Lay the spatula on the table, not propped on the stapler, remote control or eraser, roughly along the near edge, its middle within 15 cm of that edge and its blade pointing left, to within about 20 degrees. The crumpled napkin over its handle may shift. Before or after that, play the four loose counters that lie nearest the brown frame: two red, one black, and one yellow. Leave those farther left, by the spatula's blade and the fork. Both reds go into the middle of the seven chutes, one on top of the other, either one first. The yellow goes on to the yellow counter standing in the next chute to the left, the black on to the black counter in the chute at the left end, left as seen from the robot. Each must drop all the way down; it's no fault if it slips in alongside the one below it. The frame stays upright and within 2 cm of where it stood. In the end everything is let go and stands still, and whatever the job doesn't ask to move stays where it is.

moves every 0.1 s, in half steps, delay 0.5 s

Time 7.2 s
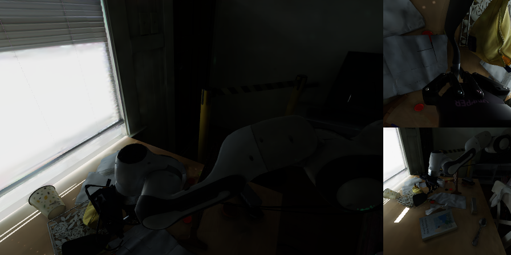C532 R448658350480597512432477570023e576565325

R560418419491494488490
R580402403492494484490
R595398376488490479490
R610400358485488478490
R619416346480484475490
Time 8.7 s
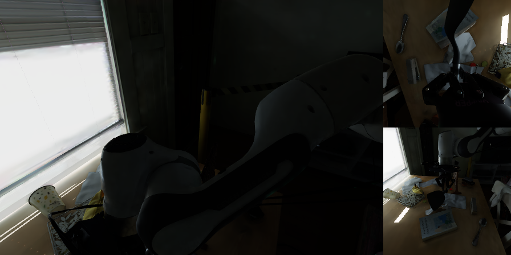C532 R468632298494598482419505558023e587531320

R713458525480478475490
R713464536485482476490
R710468541487484477490
R706476551491488476490
R701484557496490476490
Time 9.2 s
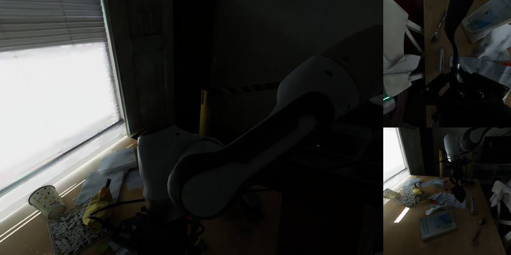C532 R501628296516591462414532540023e600518327

R690502565501494478490
R681516571505498479490
R661542574513502483490
R645564577517502483490
R611582566519504489490
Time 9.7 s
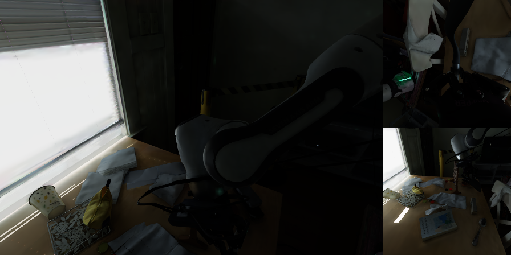C532 R529627306532585459417546532023e611509328

R583592553519504493490
R558586536515504495490
R540580524511504496490
R528562513508502497490
R524548506
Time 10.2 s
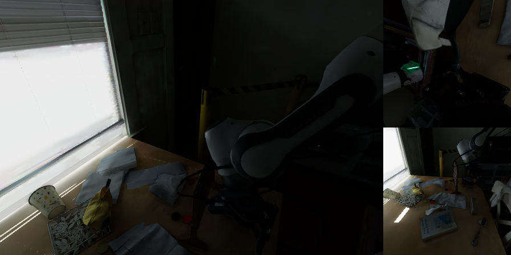C532 R557637323542583464425554538022e619504328

R519526500
R516510496
R515500495
R513496495
R513496495
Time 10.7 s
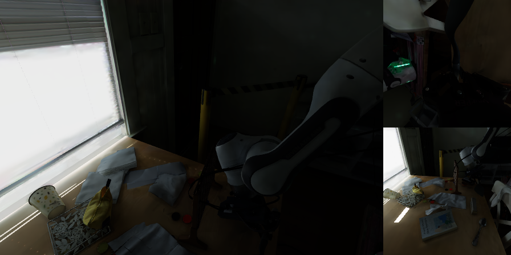C532 R563651330542585469427552544022e616507332

R516496496
R514496497
R514496497
R510494498
R506492500
R503492501
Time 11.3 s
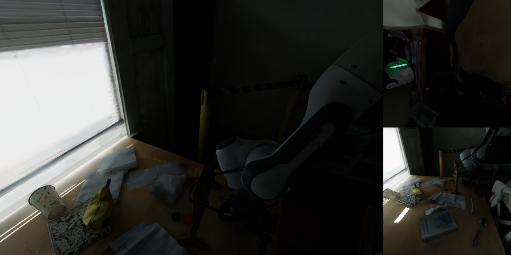C532 R564654330542585469427552545022e615508333

R501494502
hold
hold
hold
hold
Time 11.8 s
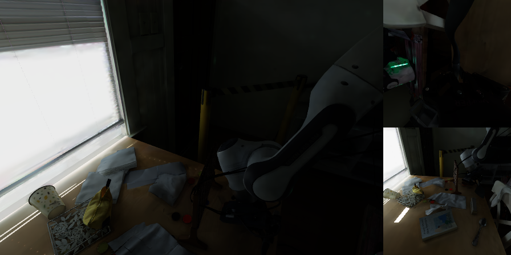C532 R565653329543585470427553544022e615508332

hold
R505506507
R511510513
R516518520497498499490
R517524524
R511528517
R504530511496496501490
R498532505497496503490
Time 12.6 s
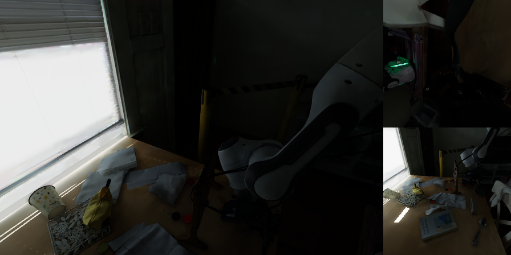C532 R566653330543585470427552545022e616507332

R494530502495496504490
R494528502494496502490
R494524502494496502490
R494522502496496501490
R492520503496496501490
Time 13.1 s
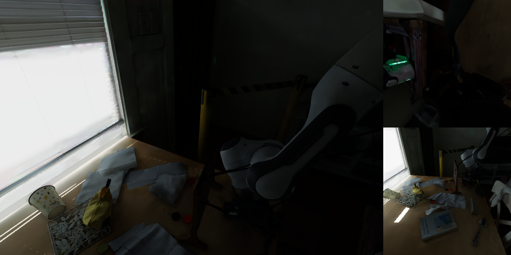C532 R569655333544585471428553546022e616508333

R492518503496496501514
R492518503497498503509
R491516503497498503518
R492516503496498501511
R492510503496498501508
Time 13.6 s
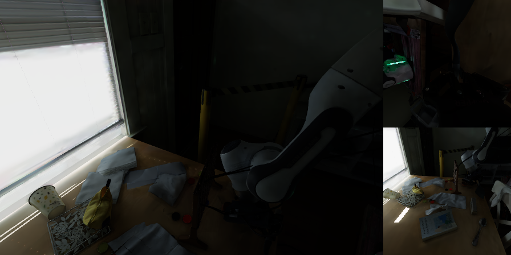C532 R569657333544585471428553545022e615508334

R489502504
R484490508
R481478511
R481464507496498501500
R484452502496496501500
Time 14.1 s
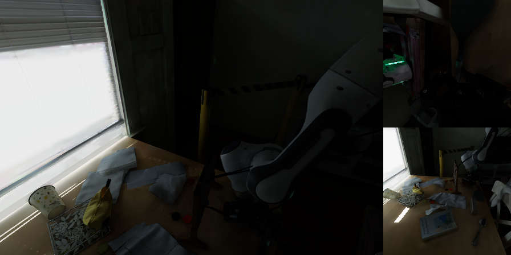C532 R569658333544585471428552545039e614509334

R475432479495490504500
R467414457495484508500
R442402423492472513500
R423398400491464516500
R403406391491458516510
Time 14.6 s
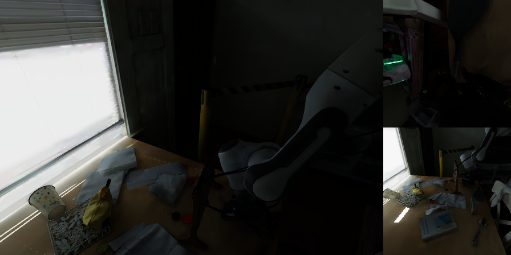C532 R566657334543586471426551544040e614509334

R392416390488454515510
R380430403485452512507
R372442417484450508500
R362458435485446505500
R353472447484444504500
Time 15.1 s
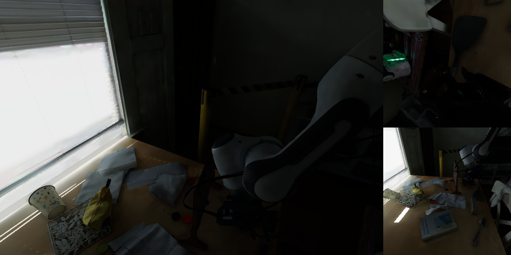C532 R556646326540588476417546530042e616506328

R348486462482440502500
R344492474482438502500
R344500493480436503500
R345502507480434503500
R353508530478432504500
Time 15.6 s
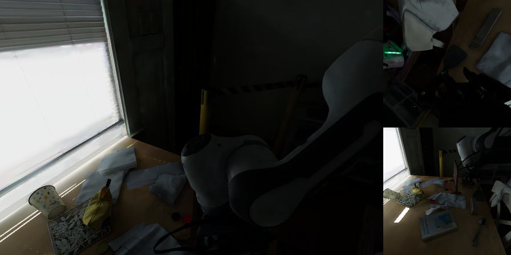C532 R531633308537592486407537495050e608510323

R360514549476432504500
R378522574474432503500
R396528593474434503500
R422536613471438502500
R444540627469440503500
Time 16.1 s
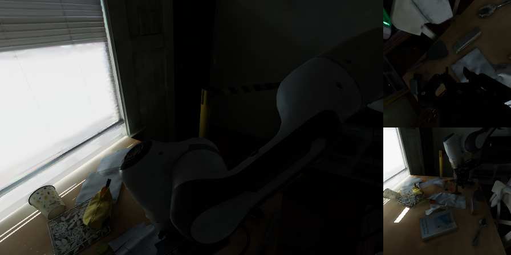C532 R507632307536593494415531458050e593524324

R477544636468448499500
R502546640467454497500
R527550628468466493500
R546552615469474490500
R551552582475484490500
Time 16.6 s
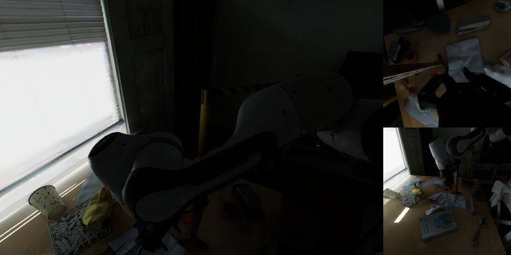C532 R488637323535594497441519422050e581545326

R550552554481492488500
R537542525486496490500e500538513
R524530506491498493500
R510512492492500496500e501512502
R502498487494500500500e501502502
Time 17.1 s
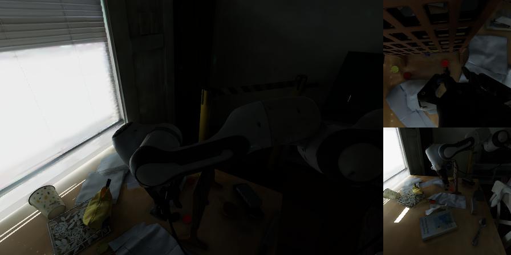C532 R493649350540591489465504407050e578563332

R498488488
R498486490
R500486494
R501488497e501496504
R502488499e501496502
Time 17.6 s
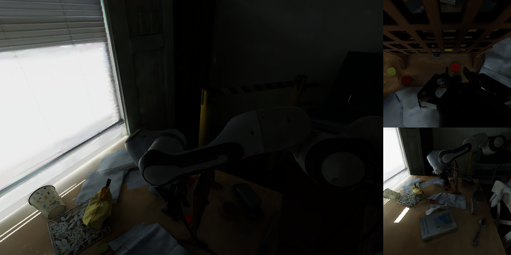C532 R498657355545589486467502406050e579569335

R504490499
R504492499
R504494494e499498498
R504496494e499500498
R505498496e499502496
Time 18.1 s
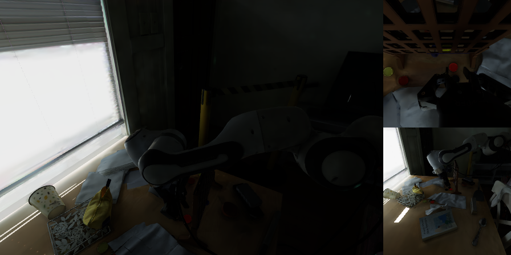C532 R497657354544589485466500406050e579569335

Re499506496
Re498508494
Re498510494
Re495512493
R496502501e495514493
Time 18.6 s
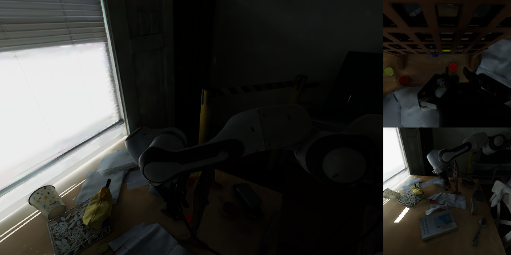C532 R497656353544589484467500406050e579568336

R496502499e495514493
Re495514493
Re495514493
Re495514493
R502512499501500497500e497514497
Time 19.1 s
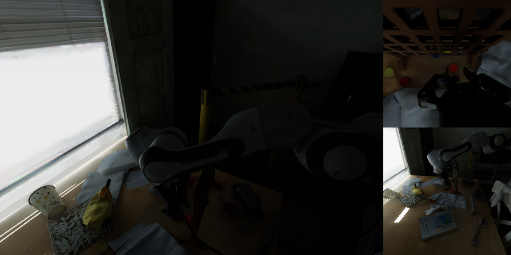C532 R498656353544588484467500406050e579567336

R506522500e497514499
R513538500
R517550500501502496500
R515550501e499518504
R511542502
R506534504502502499495
R504528505502500499495
R502524506502500499493
R502524506
R500526506504500499494
R500528506
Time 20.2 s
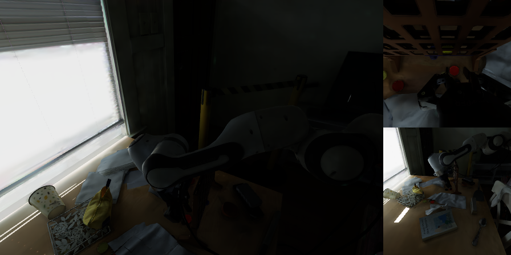C532 R500662352545587483467499406049e580569337

R498526507504500499493
R496518508e495522493
R496516508
R498516507
R498518507
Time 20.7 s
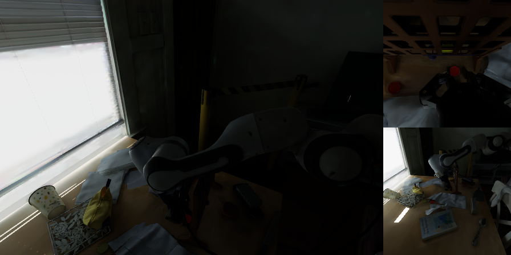C532 R501664352546587483467499406040e580569337

R498518507
R498518507
R498516507
R498516507502500499489
R498514505502500499489
R498514505502500499469
R499512503502500499470
R495488504503500501470
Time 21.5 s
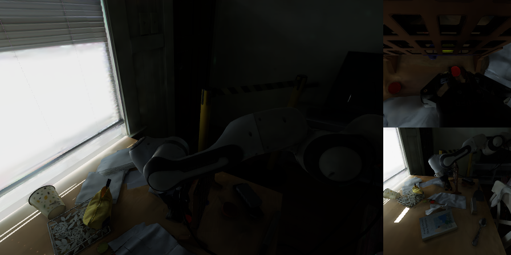C532 R501664352546587483466499406035e580569337

R492466503503498501470
R485432505506498506490
R479396506508496510490
R469358515514496521490
R466332523519498529490
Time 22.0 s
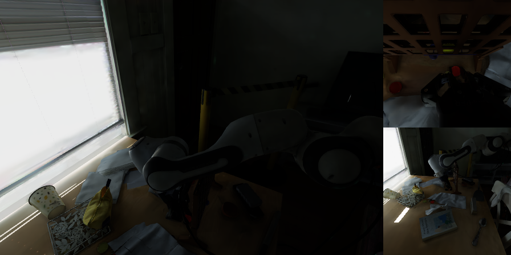C532 R501664353546587483466499406031e579570337

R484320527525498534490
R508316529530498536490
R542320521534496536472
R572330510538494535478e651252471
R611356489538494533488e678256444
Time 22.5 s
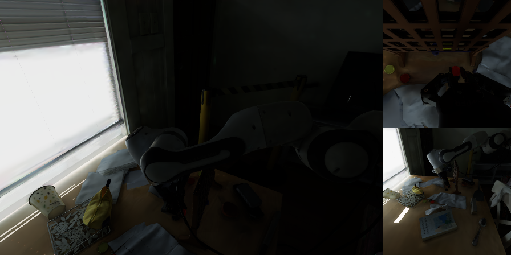C532 R494653355539591487467500406031e581563337

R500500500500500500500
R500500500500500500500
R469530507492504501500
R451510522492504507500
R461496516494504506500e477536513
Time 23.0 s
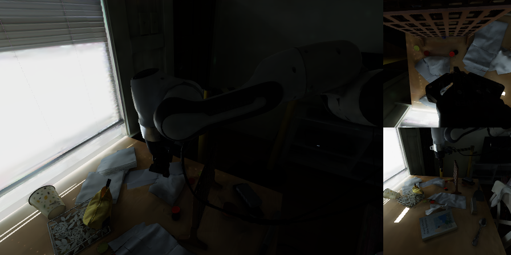C532 R480613365504600505464506407002e593533339

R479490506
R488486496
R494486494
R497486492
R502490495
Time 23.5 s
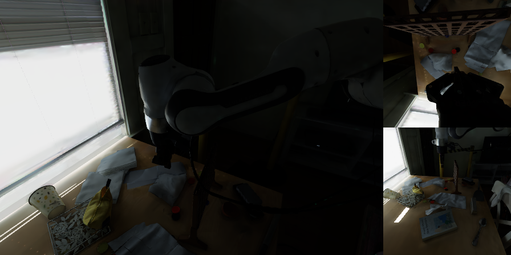C532 R481610366501600509464509407000e598525338

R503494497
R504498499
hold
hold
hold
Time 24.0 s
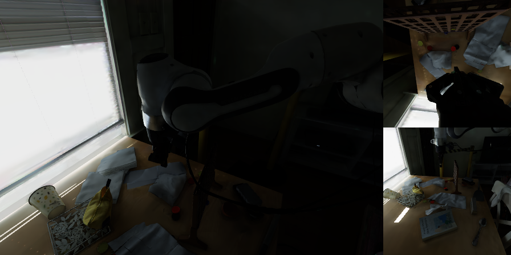C532 R479609366499600508463507407000e597527338

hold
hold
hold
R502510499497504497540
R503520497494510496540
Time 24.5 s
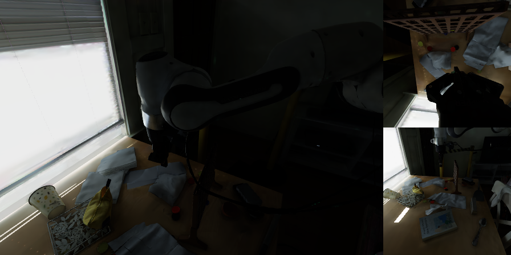C532 R480608366500600508464507407000e597527338

R504542492485526493540
R504558488477540489538
R507584483469558484529
R509600484465568481520
R506616481465574479511
R502624476464576477500
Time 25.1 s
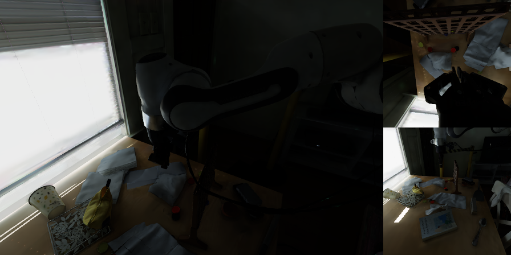C532 R481610366502600507463507407017e596528339

R498624471463578475500
R495620468463578475500
R496608472465574474500
R500594477465570474500
R505574485468560477500
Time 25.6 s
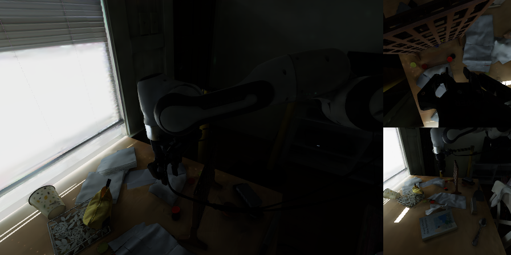C532 R485628363513597482431496428051e590543344

R511558494472552481500
R509540495480538486500
R506526494486528490500
R498510488491518493500
R493498486496514495500
